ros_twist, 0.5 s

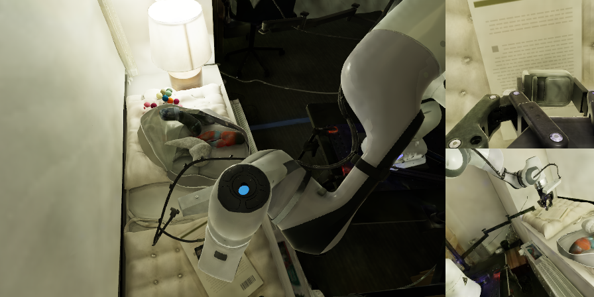R 628 340 141, 9 7 -99, -92 -37 -11, 53. Camera 632 432 756, -3 -55 -84, -100 5 0

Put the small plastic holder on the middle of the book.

twist: {linear: {x: 0.000, y: 0.004, z: -0.047}, angular: {x: 0.00, y: 0.00, z: 0.00}}
gripper: {position: 0.013}
